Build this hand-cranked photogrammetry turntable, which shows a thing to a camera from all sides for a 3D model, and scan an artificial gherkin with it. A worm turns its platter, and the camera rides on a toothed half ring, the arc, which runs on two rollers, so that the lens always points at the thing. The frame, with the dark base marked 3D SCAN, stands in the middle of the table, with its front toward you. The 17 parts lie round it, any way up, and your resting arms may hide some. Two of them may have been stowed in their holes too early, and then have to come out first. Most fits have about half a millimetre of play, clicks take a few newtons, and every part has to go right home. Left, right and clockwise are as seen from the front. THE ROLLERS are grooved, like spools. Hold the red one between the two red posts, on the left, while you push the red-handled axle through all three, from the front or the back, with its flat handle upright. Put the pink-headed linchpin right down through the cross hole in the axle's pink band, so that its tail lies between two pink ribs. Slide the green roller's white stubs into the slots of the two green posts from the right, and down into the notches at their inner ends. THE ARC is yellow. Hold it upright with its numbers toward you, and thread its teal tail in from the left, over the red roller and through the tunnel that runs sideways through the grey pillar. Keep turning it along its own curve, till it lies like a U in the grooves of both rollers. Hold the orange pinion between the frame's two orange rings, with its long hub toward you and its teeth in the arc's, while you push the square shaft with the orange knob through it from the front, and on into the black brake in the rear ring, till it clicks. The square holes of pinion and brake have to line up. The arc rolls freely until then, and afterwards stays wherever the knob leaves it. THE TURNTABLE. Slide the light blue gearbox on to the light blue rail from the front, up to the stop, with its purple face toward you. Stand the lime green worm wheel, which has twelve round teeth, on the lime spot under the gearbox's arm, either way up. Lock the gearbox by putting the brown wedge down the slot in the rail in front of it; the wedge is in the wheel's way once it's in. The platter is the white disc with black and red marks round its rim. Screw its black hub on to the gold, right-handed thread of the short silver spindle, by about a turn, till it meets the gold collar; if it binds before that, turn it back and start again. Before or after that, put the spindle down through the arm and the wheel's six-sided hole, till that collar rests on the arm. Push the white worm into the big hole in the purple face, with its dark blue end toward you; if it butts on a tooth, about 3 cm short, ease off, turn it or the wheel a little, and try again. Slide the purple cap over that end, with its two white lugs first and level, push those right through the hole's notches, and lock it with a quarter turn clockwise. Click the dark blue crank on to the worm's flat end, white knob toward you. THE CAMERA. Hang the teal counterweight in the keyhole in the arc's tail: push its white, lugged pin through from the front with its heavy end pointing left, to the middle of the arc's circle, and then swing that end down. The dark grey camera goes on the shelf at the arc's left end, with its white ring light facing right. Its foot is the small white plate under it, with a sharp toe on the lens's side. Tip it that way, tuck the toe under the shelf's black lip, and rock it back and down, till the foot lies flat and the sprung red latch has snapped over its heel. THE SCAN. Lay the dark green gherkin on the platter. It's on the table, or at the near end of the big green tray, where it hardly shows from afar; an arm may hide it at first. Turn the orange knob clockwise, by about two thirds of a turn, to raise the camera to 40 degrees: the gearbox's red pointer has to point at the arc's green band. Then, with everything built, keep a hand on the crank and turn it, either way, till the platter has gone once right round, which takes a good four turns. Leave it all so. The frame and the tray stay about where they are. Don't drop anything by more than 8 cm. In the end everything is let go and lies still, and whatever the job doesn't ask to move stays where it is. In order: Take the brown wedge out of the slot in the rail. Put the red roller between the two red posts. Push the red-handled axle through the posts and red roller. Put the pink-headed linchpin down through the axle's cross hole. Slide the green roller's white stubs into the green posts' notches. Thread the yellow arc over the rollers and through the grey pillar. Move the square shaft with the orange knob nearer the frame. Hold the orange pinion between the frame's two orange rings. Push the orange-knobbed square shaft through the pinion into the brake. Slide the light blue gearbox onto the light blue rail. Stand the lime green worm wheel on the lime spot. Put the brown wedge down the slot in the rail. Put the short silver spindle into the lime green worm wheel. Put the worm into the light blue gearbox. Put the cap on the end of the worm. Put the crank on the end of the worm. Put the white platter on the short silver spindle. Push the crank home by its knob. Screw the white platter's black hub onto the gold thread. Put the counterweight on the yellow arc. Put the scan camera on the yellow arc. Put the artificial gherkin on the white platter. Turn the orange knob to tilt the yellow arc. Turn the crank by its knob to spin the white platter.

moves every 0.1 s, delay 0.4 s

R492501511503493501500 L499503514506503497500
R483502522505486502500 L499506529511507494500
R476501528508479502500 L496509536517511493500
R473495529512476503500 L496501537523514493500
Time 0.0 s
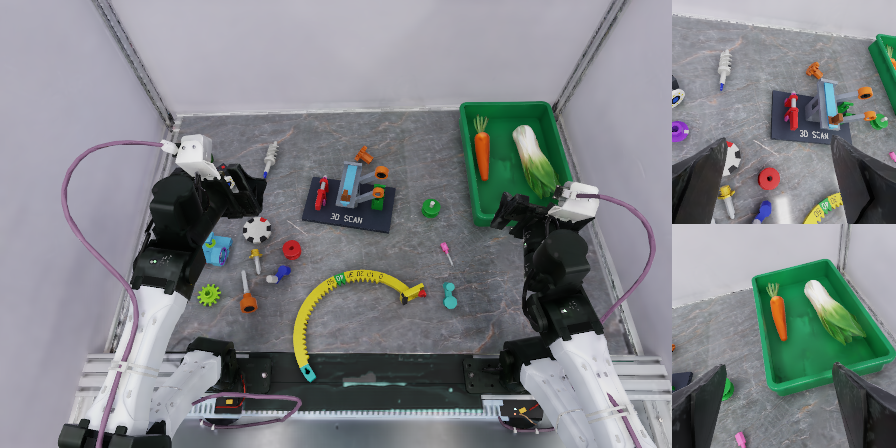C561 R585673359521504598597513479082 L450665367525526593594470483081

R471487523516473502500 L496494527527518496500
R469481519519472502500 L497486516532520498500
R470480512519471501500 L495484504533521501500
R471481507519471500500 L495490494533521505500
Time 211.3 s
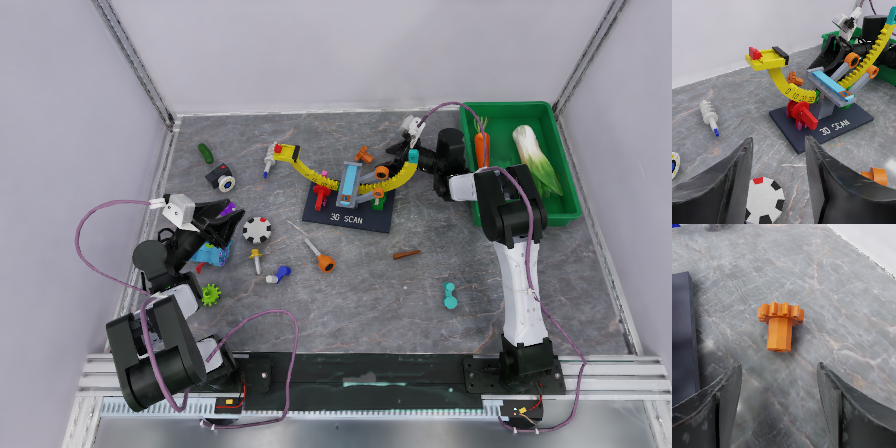C561 R521726426413513547547499588057 L440687367563486576576493436040

hold
hold
hold
hold
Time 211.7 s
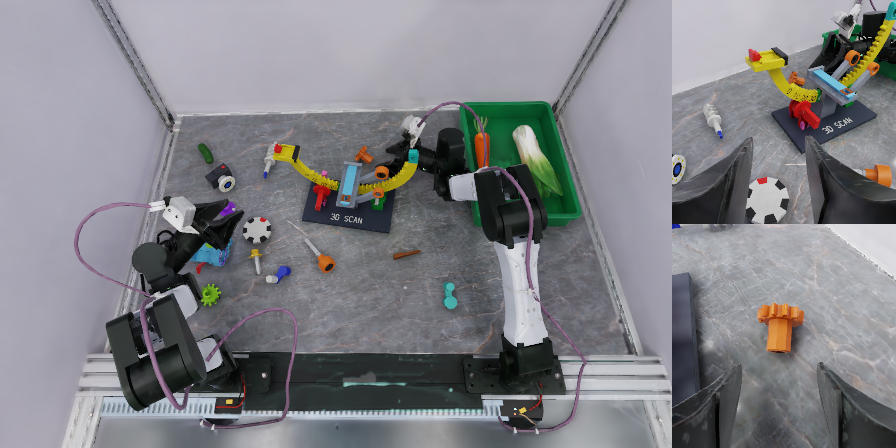C561 R521725426413513547547499588057 L440686367564485575576499435040

R495504502493499503485
R491507505486499506485
R487510508480499508489
R485516509476498508500
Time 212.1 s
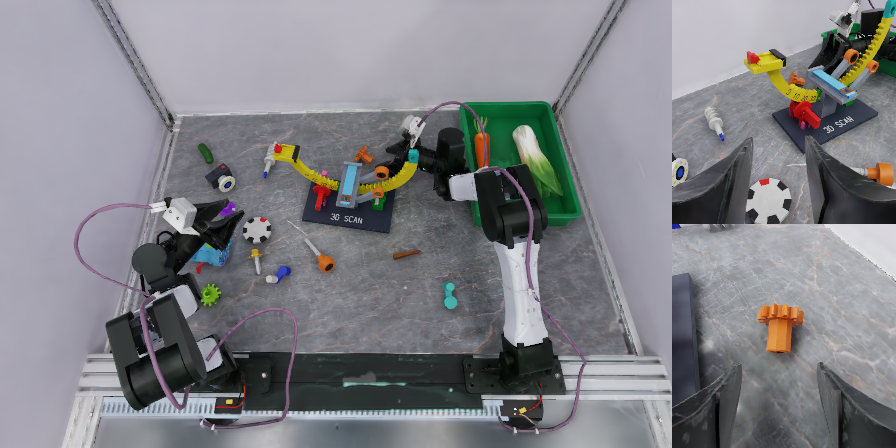C561 R521725426413513547547499588057 L440686366565485575576500435040

R483531504477497506500
R483542498480497503500
R483543495484497501500
R486535494488497500500
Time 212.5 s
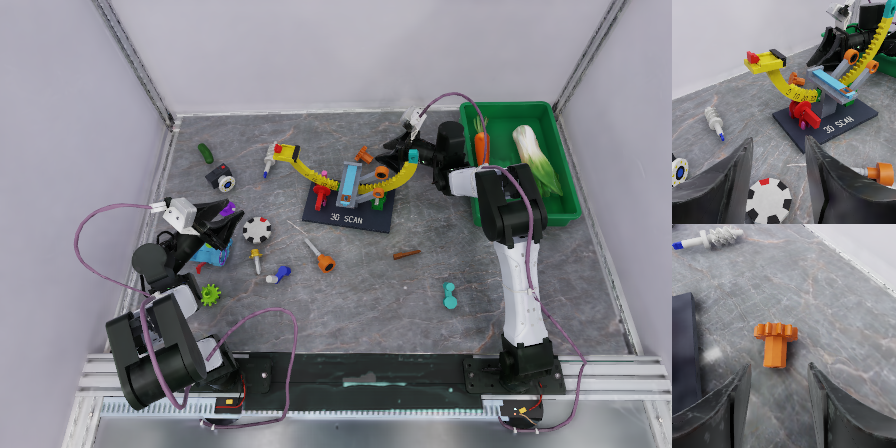C561 R519719430412510547548507588042 L440686366565485575576500435040

R488527498492498500500
R489525500493499500500
R489526502494499500500
R488530501493499500500
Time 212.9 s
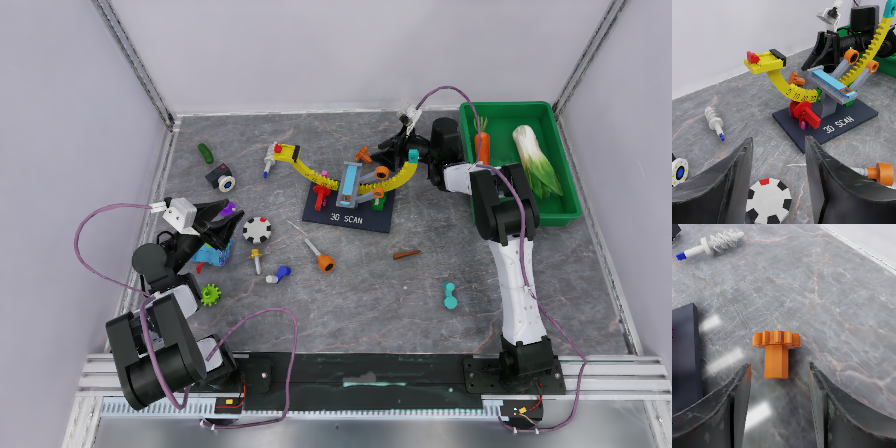C561 R516725430411513545546518587042 L440686366565485575576500435040

R489531500493499499500
R492529499493499499500
R494526499494500499500
R496524499494500499500
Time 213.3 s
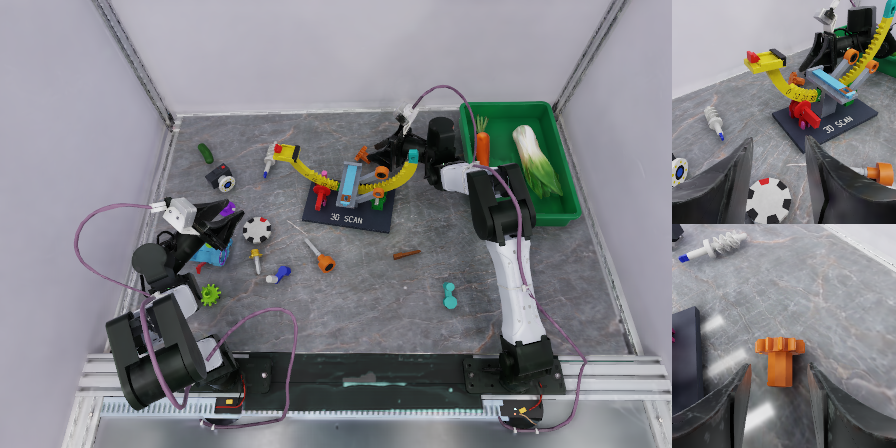C561 R514724431411512544545519587042 L440686366565485575576500435040

R496524499494500499500
R496524499494500499500
R496523498494500499500
R497517497495500500500
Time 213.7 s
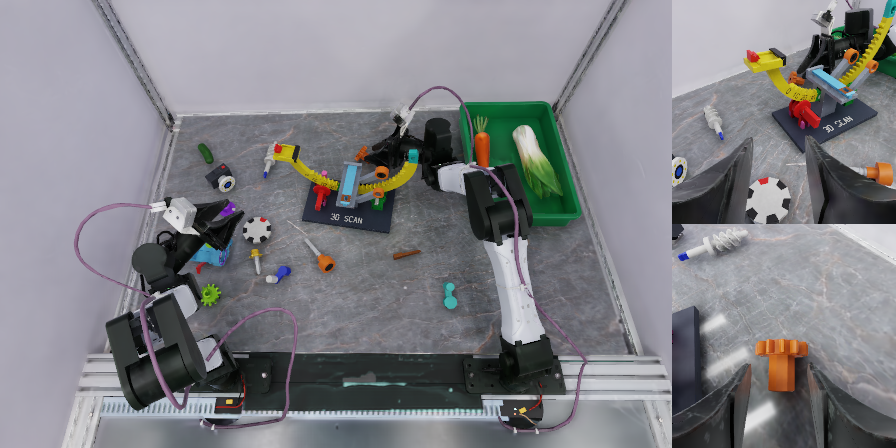C561 R513725431411512543545519587042 L440686366565485575576500435040

R498508498
hold
R500501500500500500466
R500501500500499500466
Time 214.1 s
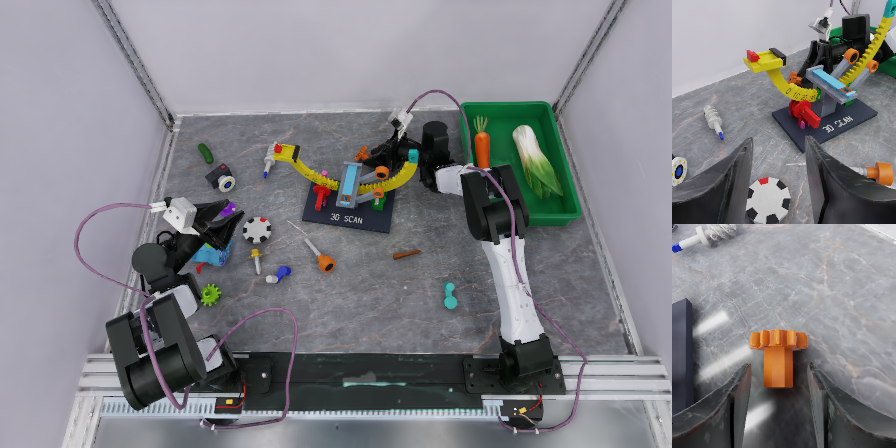C561 R512731431411515543545523586042 L440686366565485575576500435040

R500500500501499500477
R500499500501500500488
R501499500501500500488
R501499500501500500488
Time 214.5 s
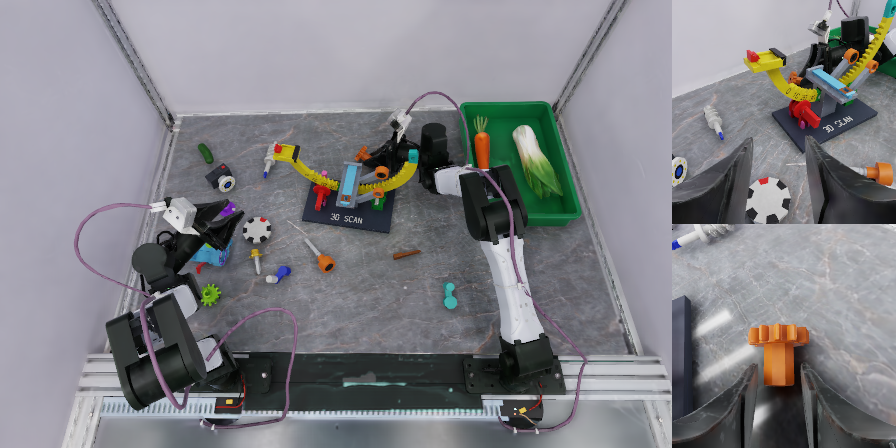C561 R512732431411515543545524586022 L440686366565485575576500435040

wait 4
R501488500
R501476499
R505462501498502502490
R510448502497504505490
R514436503496505507490
R513427503496506509490
R513426503495507510490
